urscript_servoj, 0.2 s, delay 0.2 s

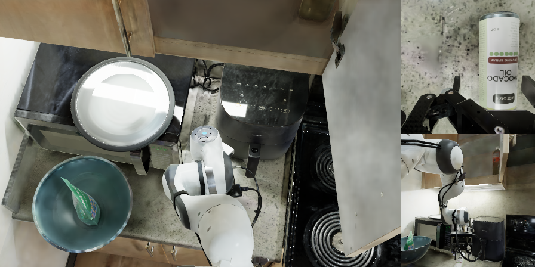R joints -21 32 23 -109 -22 125 0, 568 -24 48, -22 -11 -97, -27 96 -5, 78. Camera 162 -20 1532, 38 3 -92, 9 -100 0
servoj([-0.3706, 0.5602, 0.3939, -1.9059, -0.3903, 2.1756, -0.0012])
rq_move(27)

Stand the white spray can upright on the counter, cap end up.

servoj([-0.3567, 0.6502, 0.4011, -1.8204, -0.3747, 2.1373, -0.0199])
rq_move(25)
